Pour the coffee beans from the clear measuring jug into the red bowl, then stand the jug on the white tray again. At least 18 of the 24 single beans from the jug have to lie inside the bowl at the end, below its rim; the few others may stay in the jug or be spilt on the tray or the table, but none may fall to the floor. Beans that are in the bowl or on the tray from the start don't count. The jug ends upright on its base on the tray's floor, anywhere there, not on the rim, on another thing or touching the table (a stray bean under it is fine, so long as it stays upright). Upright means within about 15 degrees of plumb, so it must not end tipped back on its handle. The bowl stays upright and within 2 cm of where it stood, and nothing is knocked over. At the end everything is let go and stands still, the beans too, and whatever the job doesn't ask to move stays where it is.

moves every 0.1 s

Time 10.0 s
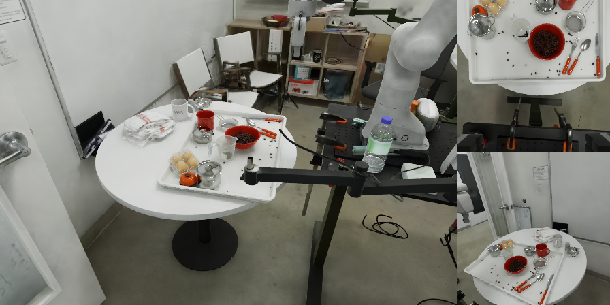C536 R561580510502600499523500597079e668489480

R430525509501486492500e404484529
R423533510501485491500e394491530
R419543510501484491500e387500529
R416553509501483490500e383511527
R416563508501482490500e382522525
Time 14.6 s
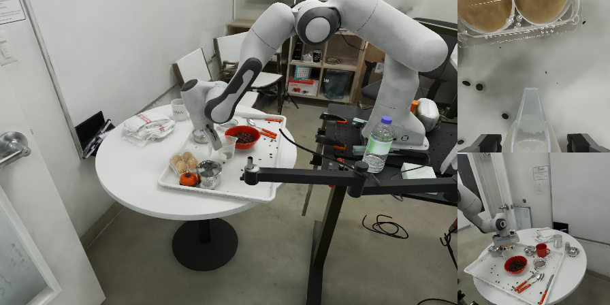C536 R488675507526596512460499591051e567551493

R498512497
R498511497
R497508497
R497505497
R497503497
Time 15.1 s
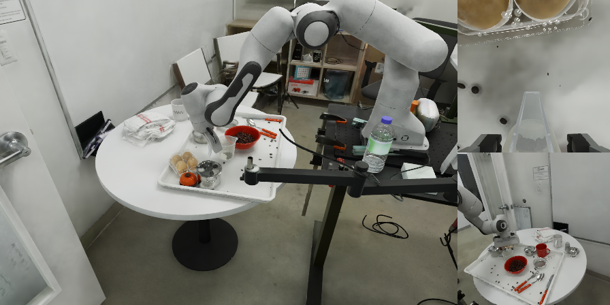C536 R488678507527596512460500591051e567554493

R497502497
R497502497
R497502497
R498502497
R498502497
R499502498
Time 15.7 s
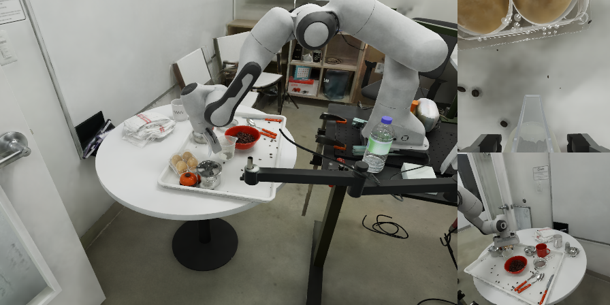C536 R487678507526596512460499592051e567554493

hold
hold
hold
hold
R500500500499500501460
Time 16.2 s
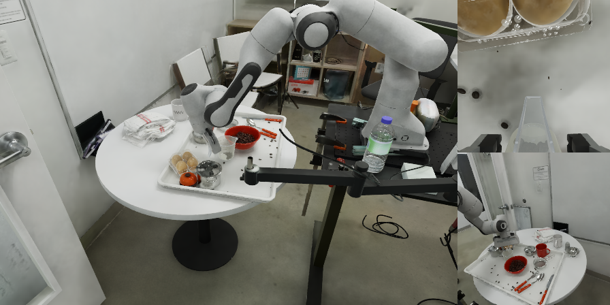C536 R487678506526596512461499592043e567554493

R500500500499500501460
R500500500499500500465
R501500500499500500476
R501500499499500500477
R501500499499499500477
R500488498
R499476496
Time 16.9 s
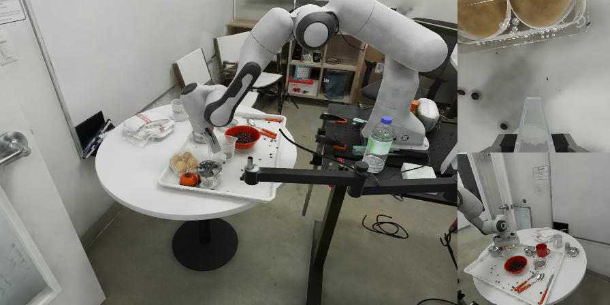C536 R486678506525596511461499592024e567553493

R500457495497497505490
R503439496495495509490
R510434497492492514490
R518435499490490517490
R526446500489489518490
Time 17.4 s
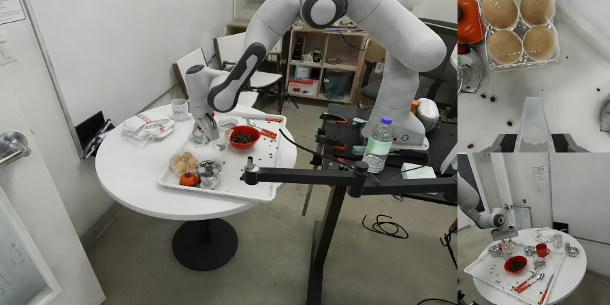C536 R482662505507600504456499590024e571539496

R531456501489488518490
R534467502488487518490
R533474502488487518490
R532479503488487517490
R529482504489489515490
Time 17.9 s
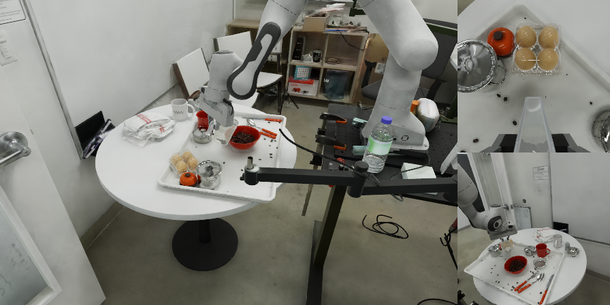C536 R489652507483598488444500583024e581526509

R525485503491490513490
R519488500495493508490
R516490499496493506490
R514491497496493506490
R514491496495492507490
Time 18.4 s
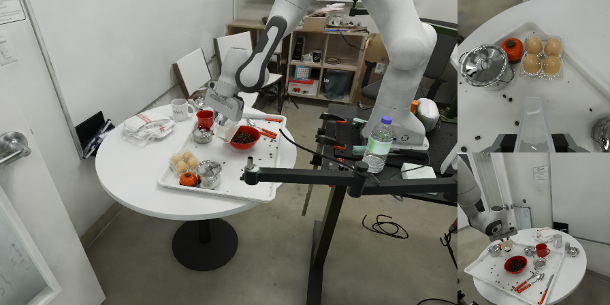C536 R493649509472593478438501579024e587524521

R514493498494493508490
R514496500495493507490
R511499499496495505490
R508502497498496502490
R505502494499497501490
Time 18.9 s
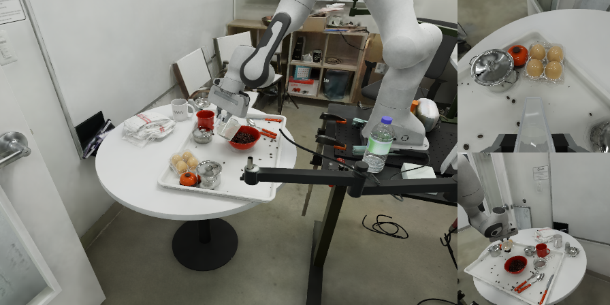C536 R496647511467590471436501577024e592524529

R504502491500497501490
R503501491501497501490
R504501493501497500490
R504501495
R503501497
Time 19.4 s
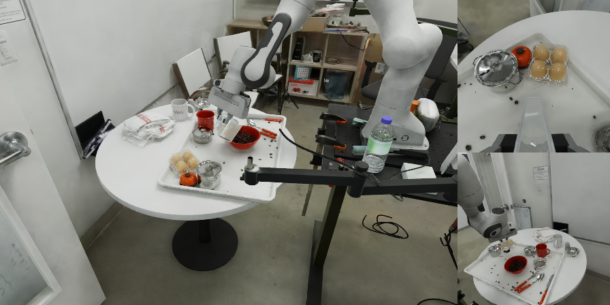C536 R497648509467590470434501575024e592525529

R502500498
hold
hold
hold
R500499502
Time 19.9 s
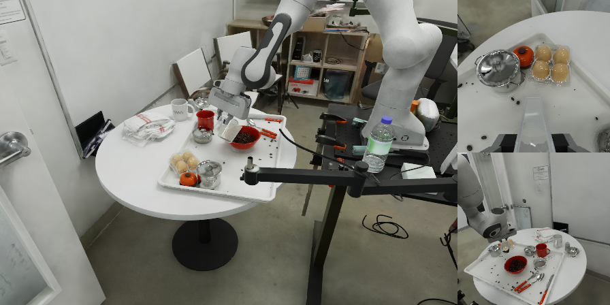C536 R497648508467590470433501575024e592525529

R500499502
R501499503
R500499502
R500498501
hold
hold
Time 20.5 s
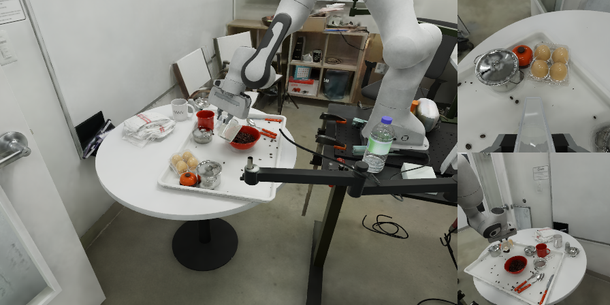C536 R497648509467590471433500575024e592524529

hold
hold
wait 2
R506499504494497505490
R511497507489494510490
R516497512484491516490
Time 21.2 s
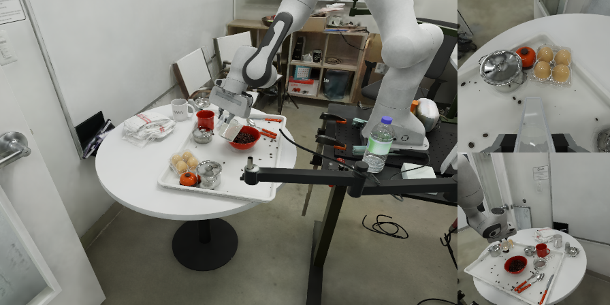C536 R499647509466588467431501572024e596526533

R516498517480490519490
R513500519478491522490
R508500517477491523490
R502499513476492523490
R498497511475492523490
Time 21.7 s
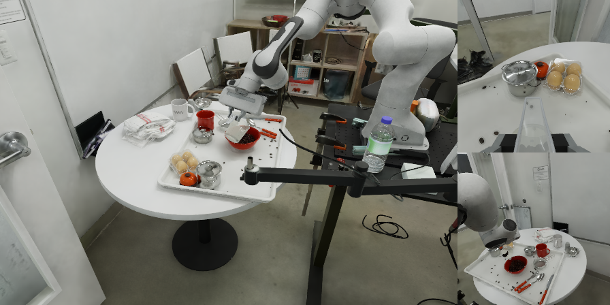C536 R508648514457570443422504563024e616543557

R495495512475494524490
R492493516475495524490
R491492521475497524490
R492491525475498524490
R495491529476499524490
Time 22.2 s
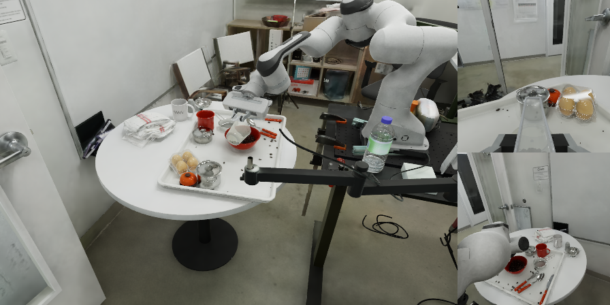C536 R512649516453541422416506554024e634567567

R497491533475501523490e538568499
R498491535475502523490e531558495
R499491537476503522490
R500493537478504520490
R501495536478505519490
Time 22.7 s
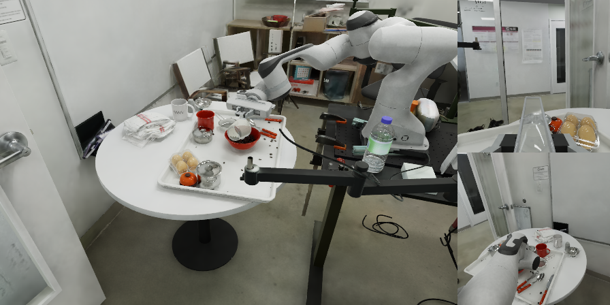C536 R516648523450507414414504551024e644583566

R502498535478505519490e505533492
R503500534479505518490e496525493
R500501528486505514490
R495501522493504510490
R491498516498504507490
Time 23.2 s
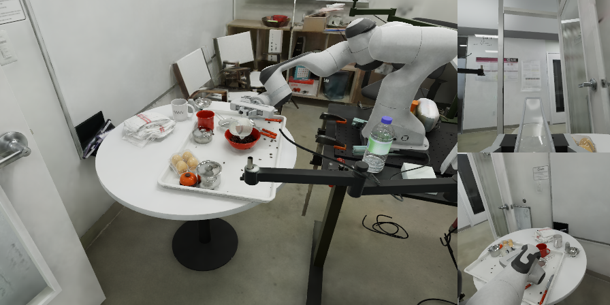C536 R519649529448484416415504552024e645589565

R491497512499503506490
R492496512499503505490
R492496513499503505490
R494497513499503504490
R495499509499503503490
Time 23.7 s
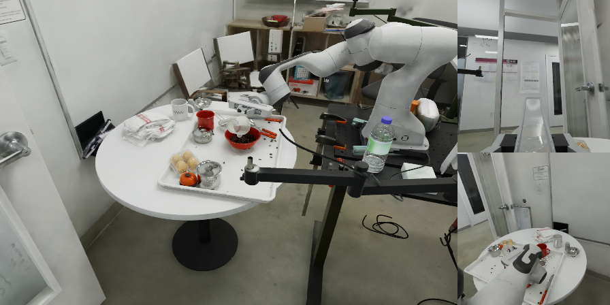C536 R517648532447482417415501553024e643590565

R493499497506502498490
R491497486513501493490
R488496478520500488490e481445510
R488495472525498484490e473428510
R492494469528497481490
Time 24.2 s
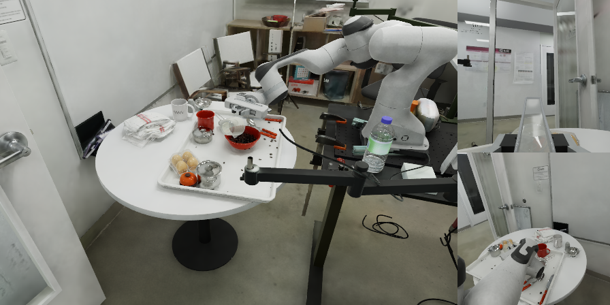C536 R510648528443494418418500557024e639585565

R495495471530497480490
R499496474530498479490
R501497477529500478490
R503499481528502478490
R504500483527503479490
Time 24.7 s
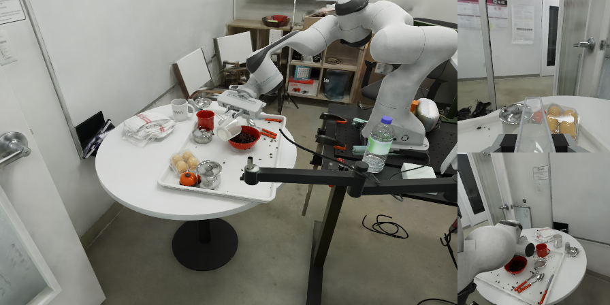C536 R504647519445531422418499558024e626564565

R505500486527505479490
R505500489526506478490
R505501491526507478490
R504500493527507478490
R501499494527508478490
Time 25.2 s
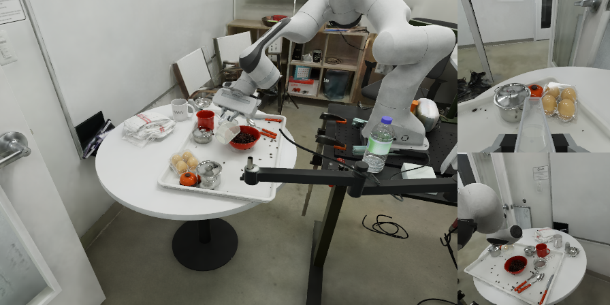C536 R499647512450560437422501563024e610545555

R498498494527509478490
R495497496527511478490
R492496498526512479490
R487495501525513480490
R484495502524514481490
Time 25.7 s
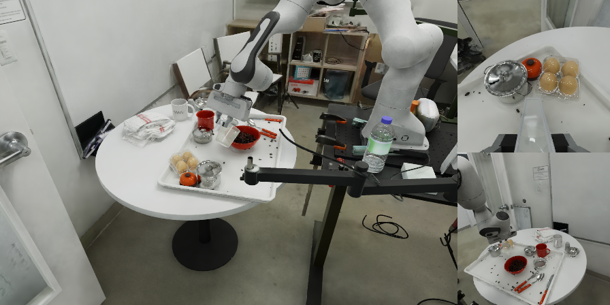C536 R495650505465585461429504571024e590528528

R483496503523514482490
R483498504521514482490
R484501506520513481490
R485504509519513481490
R486509513518514480490
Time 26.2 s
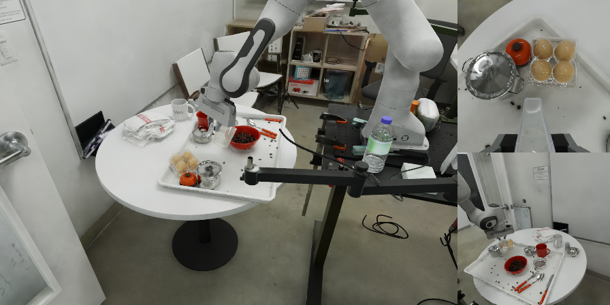C536 R488651499485598485441504580024e579524497

R485514516518514480490
R485523519517514480490
R485530521517514480490
R486540522517513480490
R486545524517512481490
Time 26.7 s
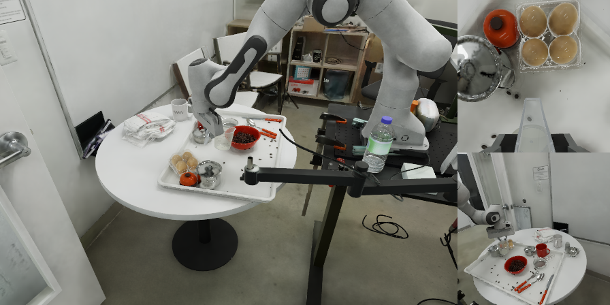C536 R485659498513599500453506588024e572536484

R488536524514509486490
R490533524511507491490
R492527524510505495490
R495522525509504497490
R496515524508504498490
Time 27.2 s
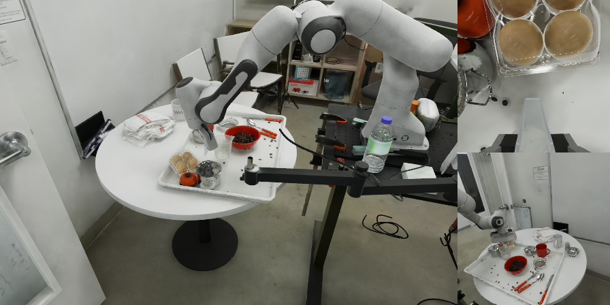C536 R483672499525597506458505591024e567553482

R497512523507504499490
R498509523506503499490
R499507524506503500490
R500506524506503500490
R500504525506503501490
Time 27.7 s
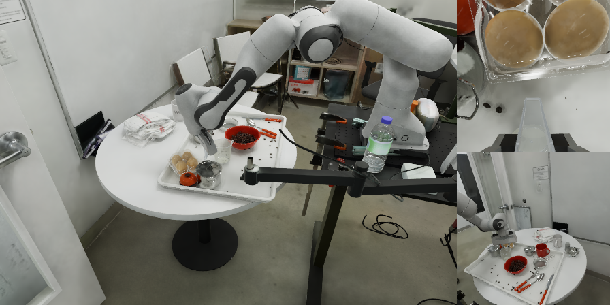C536 R483677499526596507458505591024e566558483

R499504524506503501490
R499506524506503501490
R499506524506503501490
R499505524505503501490
R500504524505503501490
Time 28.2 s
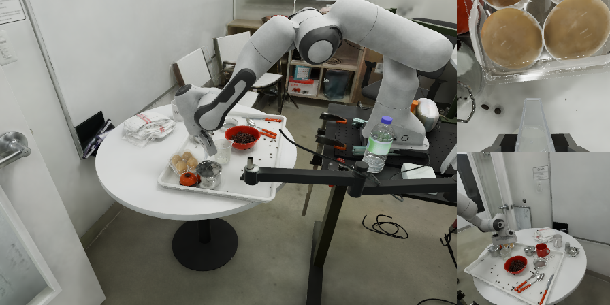C536 R483678499526596507458505591024e566559483

R500504524505503501490
R500504524505503501490
R500504523505503501490
R500504521504503501490
R500503514503502501490
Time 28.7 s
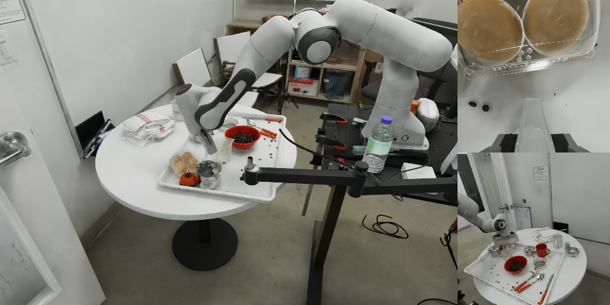C536 R483678503526596509460503591024e566559484

R500503509503501501490
R500503506
R500503505
R500503505
R500503502501500501490
